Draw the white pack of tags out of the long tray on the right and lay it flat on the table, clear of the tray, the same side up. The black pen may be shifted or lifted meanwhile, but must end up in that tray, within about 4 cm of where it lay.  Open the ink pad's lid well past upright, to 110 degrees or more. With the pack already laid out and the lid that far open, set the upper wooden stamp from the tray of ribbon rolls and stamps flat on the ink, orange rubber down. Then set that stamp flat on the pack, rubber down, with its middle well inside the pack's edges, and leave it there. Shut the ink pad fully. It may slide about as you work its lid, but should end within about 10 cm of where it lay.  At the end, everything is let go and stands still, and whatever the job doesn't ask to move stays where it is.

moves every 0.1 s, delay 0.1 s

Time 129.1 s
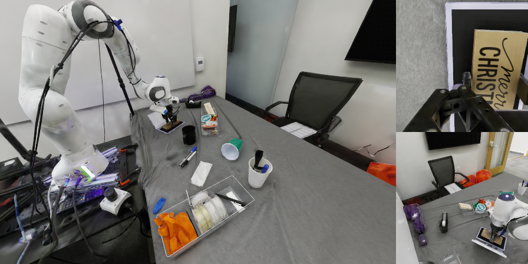C535 R439639474500600500420500560053e396486410

R500489497
R500472497
R503454490499500500490
R505437483
R512426464497499503490
R516422445495497505490
R521426428495495506490
R524432420495495506490
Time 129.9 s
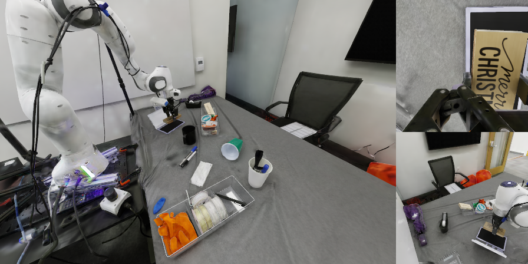C535 R445623468498600497421500561053e392478402

R523443415496494507490
R522451415497493508490
R522463415499493508490
R523471415500492508490
R523479415501492508490
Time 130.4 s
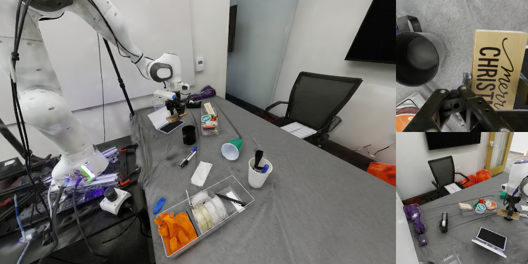C535 R459607439491599492418497557053e389470387

R524483415502492508490
R524487417503492504490
R525488418505492501490
R525492420506492498490
R526495422507492496490
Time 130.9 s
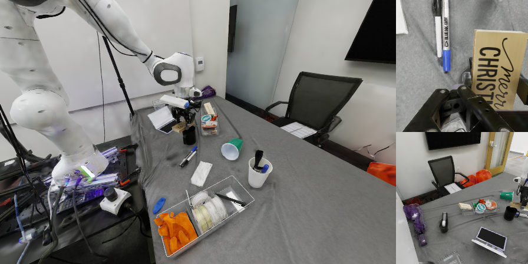C535 R473606408487599493415492551053e392470379

R526502424507492495490
R526509426506493495490
R527521429504493494490
R528532432503494494490
R528543436502494494490
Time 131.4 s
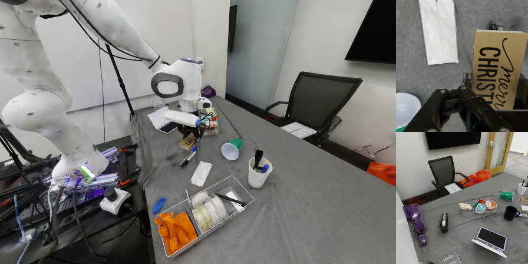C535 R485610379494600498411495546053e397471372

R528550439502494494490
R523549454502495496490
R519545469501496498490
R513541488501496499490
R510537500502496499490
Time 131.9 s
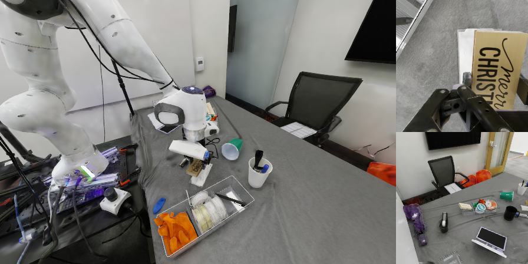C535 R491628358499600498410500543053e411479370

R508527505502497499490
R506517504503497499490
R506509502503498499490
R505504501503498499490
R505503501502498499490
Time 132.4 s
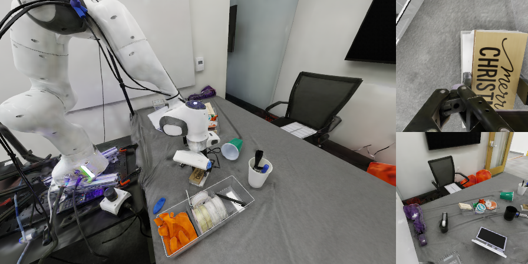C535 R493639358499600498409500542053e419486371

R505506501502498499490
R505506501502498499490
R505506501502498499490
R505506501502498499490
R505505501502498499490
R505505501502498499490
R505505501502498499490
R505505501502498499490
R505505501502498499490
R505502501502498499490
R505499501502498499490
R505499501502498499522
R505499501502498499522
R505499501502498499522
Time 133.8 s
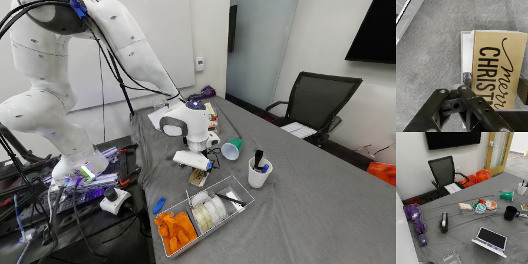C535 R493639358499600498409500542058e420486370

R504499501502498499516
R502498501502498499508
R500498500
R499497500
R499497501
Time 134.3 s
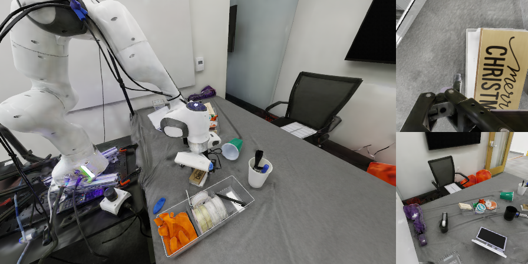C535 R494640358500600500409500541074e420487369

R499497502
R499497502
R499497501
R498497500
R498478501
R497458502
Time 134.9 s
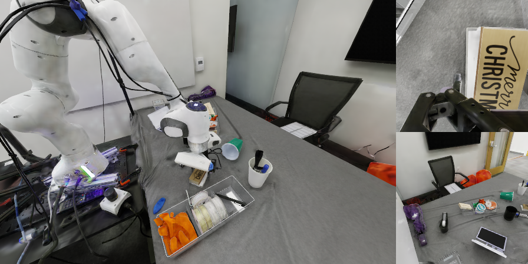C535 R494639359500600500409500540074e418485369

R485445519500496502500
R470439535499491505500
R454443552498487507500
R444450563497485508500
R439458566497485508500
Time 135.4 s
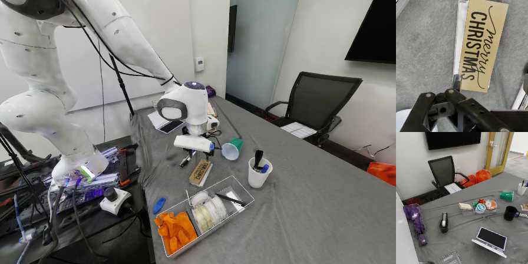C535 R491623370498600502405498530074e408477371

R438464567497485508500
R439470566496483507500
R440475565495481506500
R441482565494480505500
R442487566494479505500
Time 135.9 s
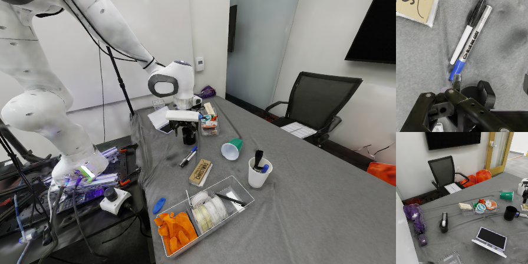C535 R470610402490599499401490503074e392469375

R443491566494479504500
R445493565494478504500
R447496564495478502500
R449497564495478501500
R451499564497479499500
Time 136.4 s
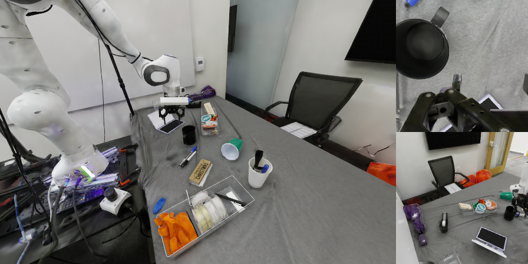C535 R452608428487599494404486475074e385468380

R452500565498479497500
R455502567499479496500
R457504570500478495500
R458507573501478495500
R459510575502479495500
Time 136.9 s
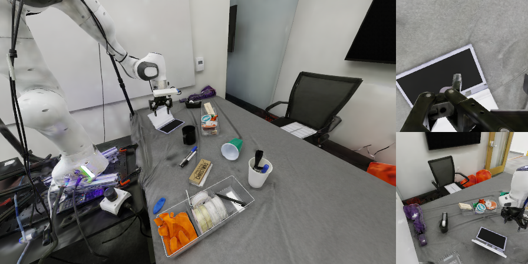C535 R432607455492599493416489446074e382468386

R460512577502482496500
R460512578503485496500
R460512580503486497500
R460512581504487497500
R465518573503489497500
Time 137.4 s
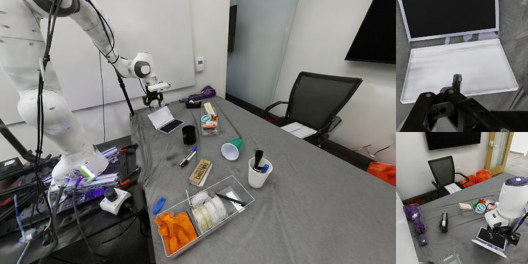C535 R412607485498600498434497425074e383472396

R470525565503491497500
R484536544501496498500
R495544526
R503549513
R507550507
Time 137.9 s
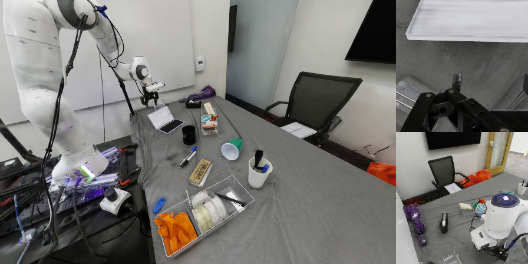C535 R403616500498600501442500419074e388479406

R515538500499502498500
R521526494499502498500
R528511488499502497500
R533501484499501497500
R538494478
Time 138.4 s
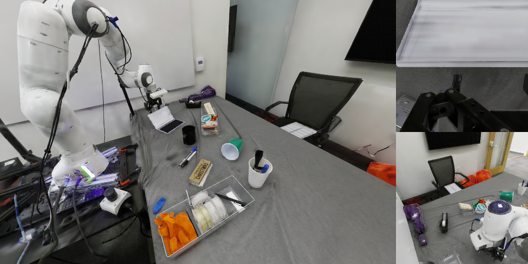C535 R409624498498600500440499420074e393483409

R541489472
R543487466
R543487460
R541493458
R540499457
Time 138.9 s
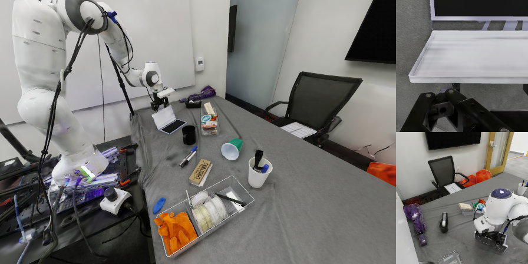C535 R424621490500600501440501420074e396481404

R537510459
R536519461
R532530466
R529540471
R524545477
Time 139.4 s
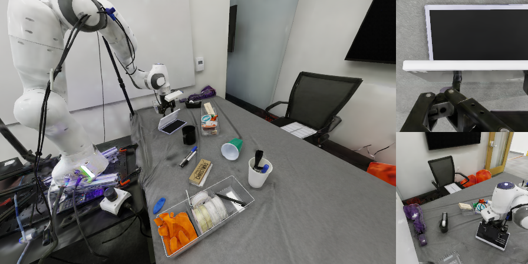C535 R439624477500600500440500420074e400481400

R521546482
R514539489
R509530495
R506523499
R505519501
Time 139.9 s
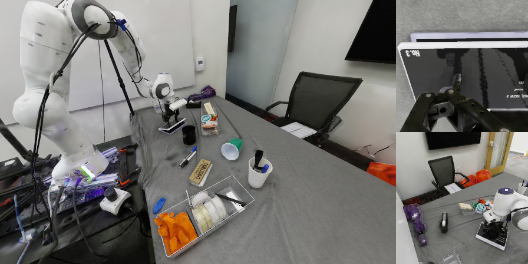C535 R444636471499600501439500420074e406486401

R505518501
R505519500
R505517500
R505515500
R504512501
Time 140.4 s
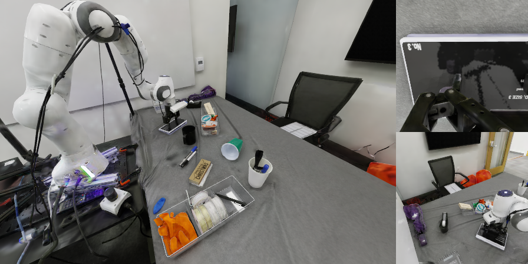C535 R444639471498600501440500420074e408488403

R504510501
R504509501
R504509501
R503508501
R502506501
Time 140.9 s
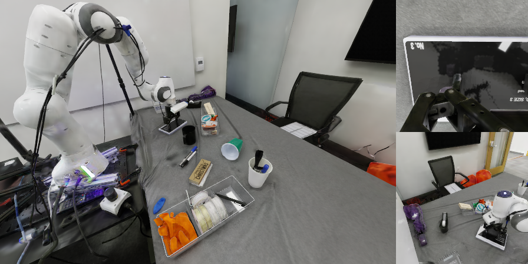C535 R445640471499600500441500419074e408489403

R500500500500500500500
hold
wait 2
R500489499
R500478499
R499462499
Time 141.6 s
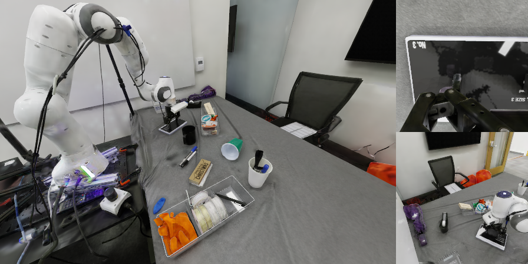C535 R445640472500600500441500419075e408488403

R498448497
R496435494499500501506
R494428491499500502506
R492425488498499502509
R490425486
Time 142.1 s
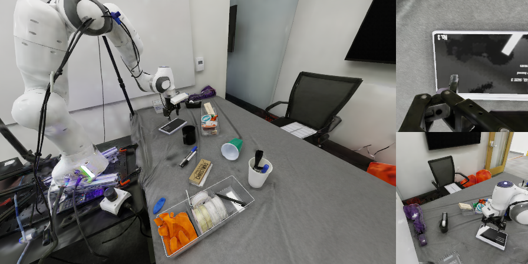C535 R447624475501600502441502420081e403482398

R489446484
R489467484
R488485484
R488496485499499503500
R489498487499500503500
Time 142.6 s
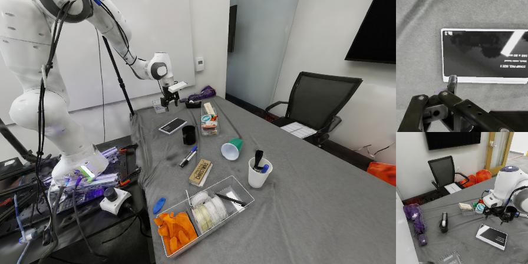C535 R447608474502600501441502419084e394475392

R491496489
R493494491
R495494493
R497495496
R498497498
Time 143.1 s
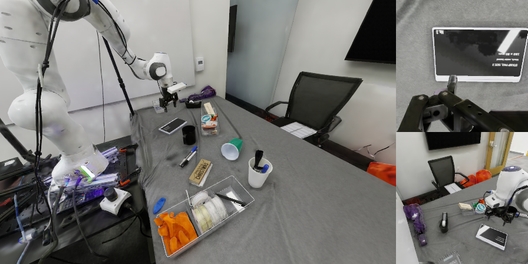C535 R445608471500600501441500419084e393474391

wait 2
R501502501
R501502502
R501502502
R501502502
R501502502
R501502502
R501502502
R501502502
R501502502
R501502502
R502501502
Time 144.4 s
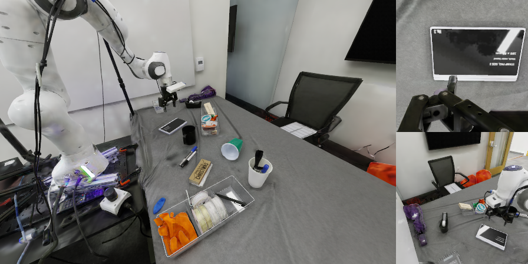C535 R444607471500600500441500419084e392473391

R502501502
R502500502
R502500502
R502500502
hold
hold
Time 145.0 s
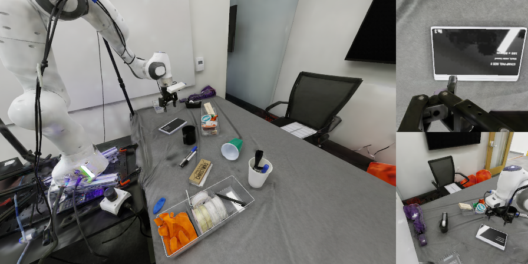C535 R445608472499600501441500419084e393473391

hold
hold
hold
hold
hold
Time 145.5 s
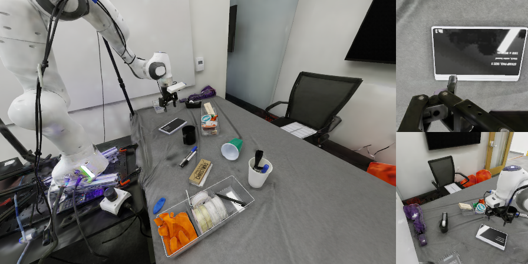C535 R445608472499600501441500419084e393473391

hold
hold
hold
hold
hold
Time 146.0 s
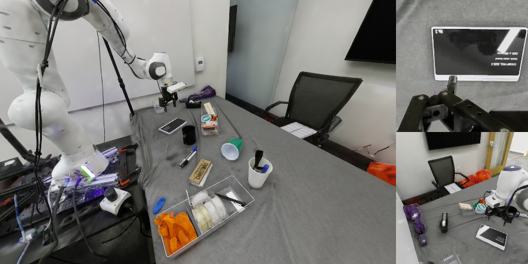C535 R445608472499600501441500419084e393473391

hold
hold
hold
hold
hold
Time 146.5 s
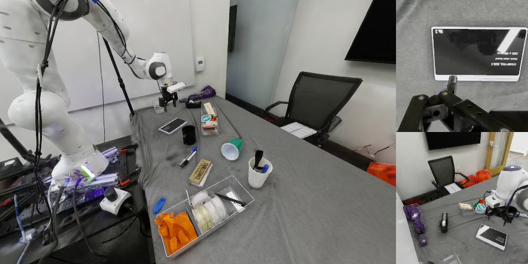C535 R445608472499600501441500419084e393473391

done
